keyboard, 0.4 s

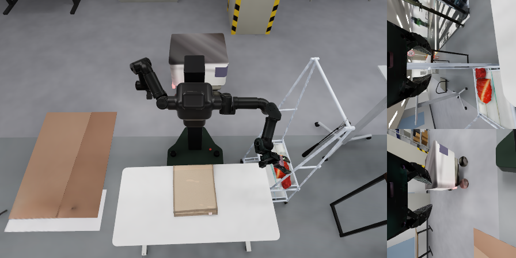R -406 1595 1562, 0 69 73, -100 0 0, 67. L 695 1583 697, 82 57 -6, 8 -1 100, 67. Camera 1807, -1 84 55, 100 1 0

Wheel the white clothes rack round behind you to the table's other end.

R> x1 L> d67 f12 s1 q8 l2 x7
